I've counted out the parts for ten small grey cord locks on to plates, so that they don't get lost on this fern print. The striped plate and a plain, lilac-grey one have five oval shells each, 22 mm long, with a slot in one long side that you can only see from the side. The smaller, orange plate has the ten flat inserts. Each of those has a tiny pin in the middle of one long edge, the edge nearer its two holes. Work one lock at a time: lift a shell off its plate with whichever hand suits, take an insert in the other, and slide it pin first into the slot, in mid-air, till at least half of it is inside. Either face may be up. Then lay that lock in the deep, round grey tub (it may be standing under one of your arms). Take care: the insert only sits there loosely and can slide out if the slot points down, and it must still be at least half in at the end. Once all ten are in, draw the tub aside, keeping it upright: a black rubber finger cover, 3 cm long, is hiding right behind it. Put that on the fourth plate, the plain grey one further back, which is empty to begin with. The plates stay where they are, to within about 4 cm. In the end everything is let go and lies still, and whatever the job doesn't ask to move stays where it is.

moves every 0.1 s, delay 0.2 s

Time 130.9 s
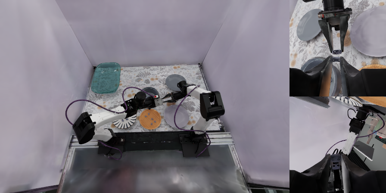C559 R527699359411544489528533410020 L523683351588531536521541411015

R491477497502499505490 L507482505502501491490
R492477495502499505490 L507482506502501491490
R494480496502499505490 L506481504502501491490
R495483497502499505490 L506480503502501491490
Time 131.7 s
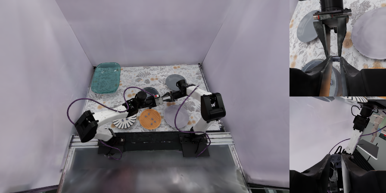C559 R524696359410543490526532409020 L524684353589530536522541412015

R497487497503498504490 L504481501502500492490
R498490499502499503490 L502484500502500494490
R499494500 L501489500501500496490
R500497501 L500493499
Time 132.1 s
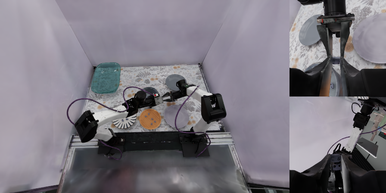C559 R523694358409541489526534409020 L525681353590525536524541412015

L499495499
L499496499
L499498500
hold
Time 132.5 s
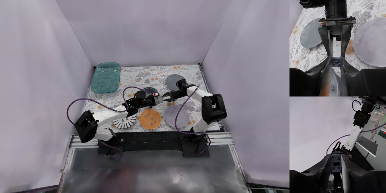C559 R523692358409539489526535410020 L526680353591522535524540412015

hold
L499502500
L499502500
hold
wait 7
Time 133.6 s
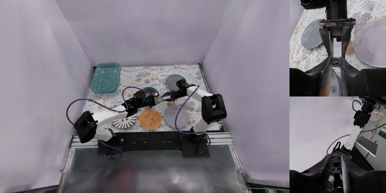C559 R523692358409539489526535410020 L525679353591522536525541412015

hold
hold
hold
hold
hold
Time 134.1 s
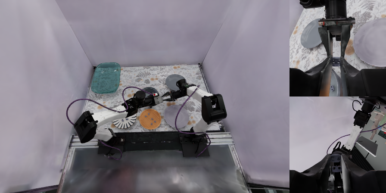C559 R523692358409539489526535410020 L525679353591522535524540412015

L500501501
L499503502
L499504502
L499505503
L500503503
L501502503
L502501503
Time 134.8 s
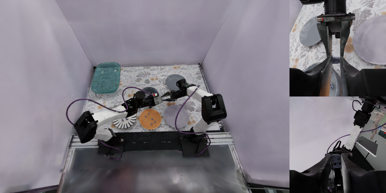C559 R523692358409539489526535410020 L524681353590524536525540412015

L503502503
L503503503
L503503503
L504503502
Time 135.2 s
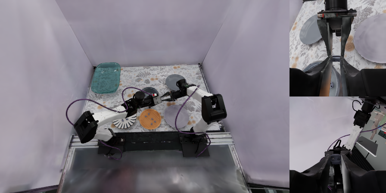C559 R523692358409539489526535410020 L523682354590524537525540412015

L505502501
L506502501
L506502501
L506503501
